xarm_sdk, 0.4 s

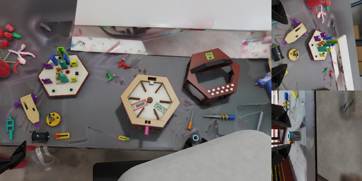R 232 -178 28, 75 -7 -66, 10 100 0, 42. L 270 454 146, 75 -30 -59, -39 -92 -4, 92. Camera 151 56 914, 31 -2 -95, -5 -100 0
right.set_servo_cartesian([232.2, -178.3, 27.8, 179.9, 49.0, 174.2])
right.set_gripper_position(386)
left.set_servo_cartesian([269.6, 454.0, 146.3, -175.8, -54.0, -26.6])
left.set_gripper_position(850)

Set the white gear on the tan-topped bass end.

right.set_servo_cartesian([235.2, -177.8, 24.5, 179.9, 49.0, 174.2])
right.set_gripper_position(0)
